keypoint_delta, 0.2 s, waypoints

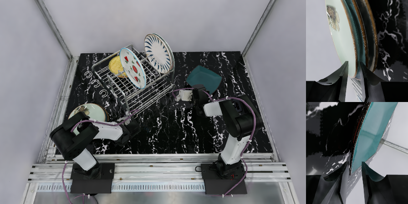R 278 911 588, 13 59 80, 9 -81 58, 19. L -289 911 373, -64 46 62, 40 88 -26, 19. Camera 963, -1 86 50, 100 1 0

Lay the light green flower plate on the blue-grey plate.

R500505507499504495499498501 L512468483500513489496506495
